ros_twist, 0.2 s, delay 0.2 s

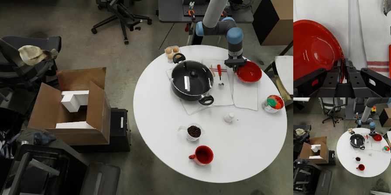R 470 250 61, 8 36 -93, -21 -91 -37, 5. Camera 1234 -305 1106, -47 0 -88, 0 100 0

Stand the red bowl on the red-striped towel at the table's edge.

twist: {linear: {x: 0.000, y: 0.000, z: 0.000}, angular: {x: 0.00, y: 0.00, z: 0.00}}
gripper: {position: 0.040}
